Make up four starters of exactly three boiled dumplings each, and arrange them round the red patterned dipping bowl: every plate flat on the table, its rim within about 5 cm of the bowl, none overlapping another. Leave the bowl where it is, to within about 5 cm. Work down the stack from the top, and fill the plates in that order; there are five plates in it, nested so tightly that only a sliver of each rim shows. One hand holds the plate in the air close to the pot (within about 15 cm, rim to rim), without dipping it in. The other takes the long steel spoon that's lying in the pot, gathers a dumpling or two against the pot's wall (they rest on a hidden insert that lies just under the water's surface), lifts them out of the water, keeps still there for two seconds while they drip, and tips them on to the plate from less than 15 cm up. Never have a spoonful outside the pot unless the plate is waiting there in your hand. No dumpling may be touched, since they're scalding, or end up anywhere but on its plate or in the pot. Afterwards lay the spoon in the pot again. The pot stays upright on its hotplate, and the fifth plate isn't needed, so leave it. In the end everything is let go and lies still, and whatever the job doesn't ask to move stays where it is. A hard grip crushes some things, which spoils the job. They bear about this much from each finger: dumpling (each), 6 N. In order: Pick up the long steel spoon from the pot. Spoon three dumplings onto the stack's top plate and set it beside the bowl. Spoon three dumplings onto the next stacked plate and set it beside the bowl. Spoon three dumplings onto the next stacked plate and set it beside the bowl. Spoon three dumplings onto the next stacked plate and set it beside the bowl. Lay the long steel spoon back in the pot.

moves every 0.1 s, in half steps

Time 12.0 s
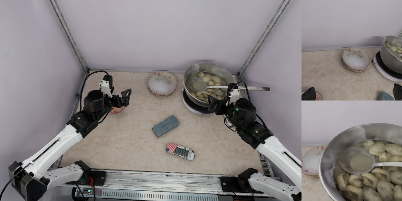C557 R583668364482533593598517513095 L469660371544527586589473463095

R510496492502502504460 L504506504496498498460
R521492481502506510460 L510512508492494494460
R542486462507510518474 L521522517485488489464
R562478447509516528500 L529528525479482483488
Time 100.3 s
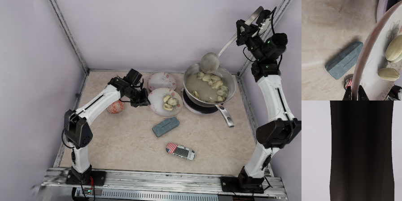C557 R599608422459474588589511545008 L500696372557582507581443513006

R523492511498514494493
R516492505498512494493
R512492501500510494493
R510492500500508494493
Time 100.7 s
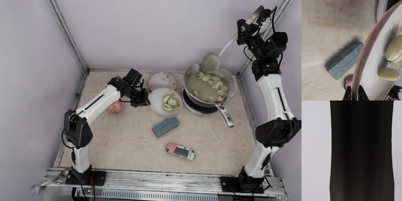C557 R600609423461476589590511543008 L500696372557582507581443513006

R510490500502508494493
R510490498502508494493
R508490498502506494493
R506494500502504496493
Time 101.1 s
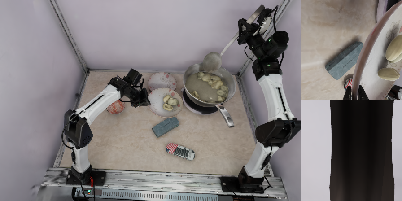C557 R601608423463476590591509540008 L500696372557582507581443513006

R504496500
hold
hold
hold
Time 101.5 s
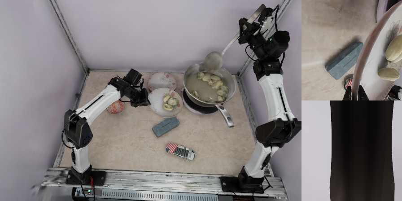C557 R602607423463476590592508540008 L500696372557582507581443513006

hold
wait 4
L490502508500498498495
L481504517500496498495
L460510536502492496495
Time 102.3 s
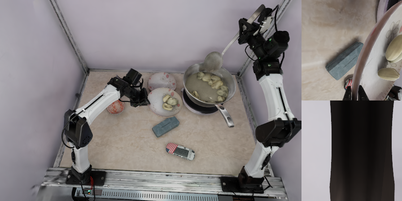C557 R602608423463476590592508540008 L499696373557582508581443514006

L442514553502488496495
L444512551502490494495
L444508553504490494495
L450508552506492492495
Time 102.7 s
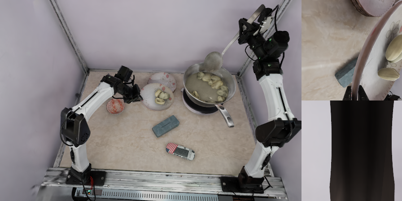C557 R602608423463476590592508540008 L488698382555582514579443521006

L450512552504494490495
L446516554502494490495
L441520561502492490495
L445526561500492490495
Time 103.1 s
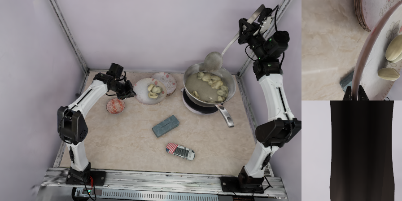C557 R602608423463476590592508540008 L478699390556580519576440525006

L447528560500492490495
L447524560502492490495
L451516560504494490495
L449508564505494488495
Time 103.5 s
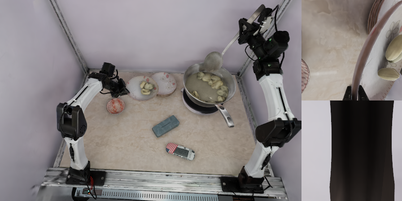C557 R602608423463476590592508540008 L467705399555580522574440532006

L449504570507494488495
L451500570507494488495
L449498570507492488495
L449500570507492488495
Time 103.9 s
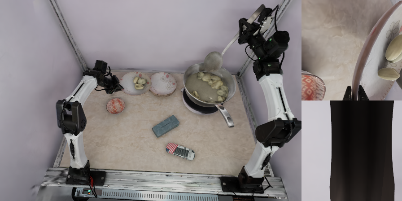C557 R602607423463476590591508540008 L457707409555579528570439537006

L451502566507492488495
L455508562505494488495
L462512554505496488495
L472512545505498488495
